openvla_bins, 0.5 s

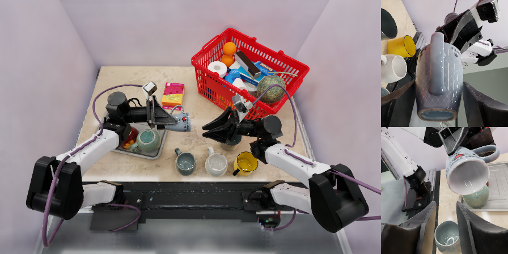R 55 11 656, -99 -11 -11, 0 -71 71, 30. L -58 -17 677, 99 -6 8, 6 -21 -98, 62. Camera 855, 0 -48 -88

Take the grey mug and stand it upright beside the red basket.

128 128 128 129 128 128 87 128 128 128 128 128 128 62
